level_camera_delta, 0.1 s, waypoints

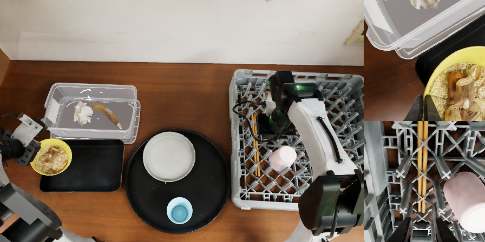R 269 758 324, 1 100 1, 100 -1 -6, 22. L -452 770 298, 11 88 47, 84 17 -52, 4. Camera 913, 0 90 44, 100 0 0

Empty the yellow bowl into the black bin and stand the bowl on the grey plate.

R499500501500500499501 L496499500499499501496
